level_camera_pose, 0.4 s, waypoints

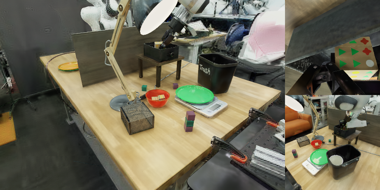R 94 235 946, -58 82 0, 0 -1 -100, 56. Camera 434, -1 49 87, 100 2 0
R523559487442582500500499400056

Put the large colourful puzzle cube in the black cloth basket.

R522562488442581501500500400017
